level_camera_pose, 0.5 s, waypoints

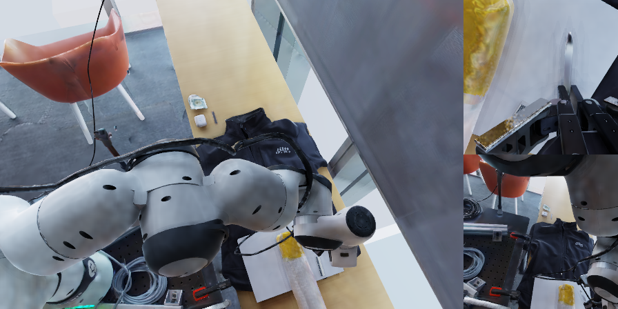R 297 976 149, 3 100 3, 72 -5 69, 7. Camera 1020, 0 90 43, 100 0 0
R574744287503600503572495569007

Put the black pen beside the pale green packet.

R558725317501600502578498563000
